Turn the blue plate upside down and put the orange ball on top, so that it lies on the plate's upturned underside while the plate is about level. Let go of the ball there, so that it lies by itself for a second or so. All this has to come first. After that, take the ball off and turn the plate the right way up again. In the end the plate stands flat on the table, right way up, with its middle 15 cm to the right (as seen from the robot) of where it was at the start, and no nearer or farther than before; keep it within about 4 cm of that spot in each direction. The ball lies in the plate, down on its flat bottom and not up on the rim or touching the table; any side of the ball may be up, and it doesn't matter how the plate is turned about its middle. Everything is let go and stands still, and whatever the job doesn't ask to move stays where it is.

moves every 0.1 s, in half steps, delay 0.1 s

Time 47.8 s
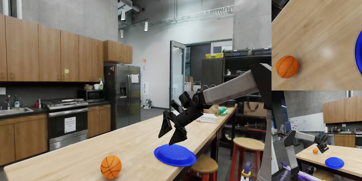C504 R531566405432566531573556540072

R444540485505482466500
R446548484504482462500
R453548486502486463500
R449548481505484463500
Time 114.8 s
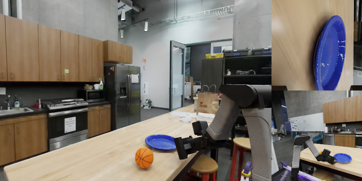C504 R565587443453550573482414547026

R467404481463534519500
R463420466461536519500
R459436453458538518500
R453454440458540518540
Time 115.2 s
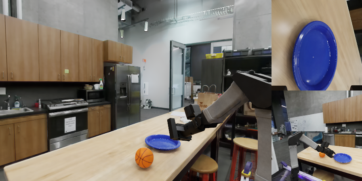C504 R558575441459558570498422563026

R449462436458542518540
R448466434461542519535
R447464437462544520514
R444468440463544519500
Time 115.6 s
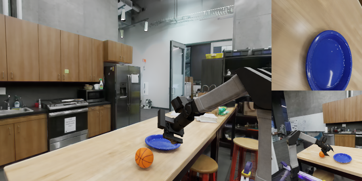C504 R548573432466570563515438577072

R442478439462544520500
R440492438459542517500
R442500434458542518500
R442498434459542517500
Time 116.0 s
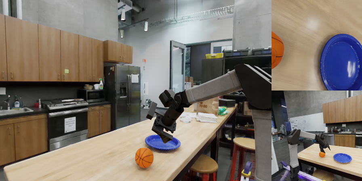C504 R538571424471579555535456582072

R439492434461542519500
R435492438461542519500
R434494440463540519500
R452494454472530514500
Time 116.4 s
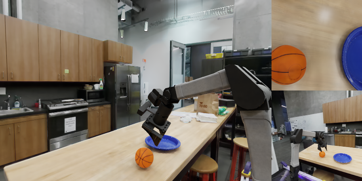C504 R528572416475586544554475580072

R459500462475526514500
R460502469478522514500
R455502476480520517500
R453500477485514516500
